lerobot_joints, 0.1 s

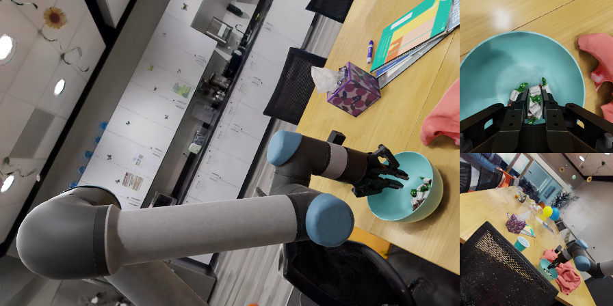R joints -213 -67 129 -162 -91 -64, 485 -160 78, 14 -11 -98, 49 -85 16, 16. Camera 74 -546 568, 57 79 -21, 23 -40 -89
{"j1.pos": -213.2, "j2.pos": -67.1, "j3.pos": 129.0, "j4.pos": -162.1, "j5.pos": -90.6, "j6.pos": -63.6, "grip.pos": 19}

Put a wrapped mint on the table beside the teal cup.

{"j1.pos": -212.8, "j2.pos": -64.5, "j3.pos": 129.8, "j4.pos": -168.3, "j5.pos": -90.4, "j6.pos": -65.9, "grip.pos": 19}
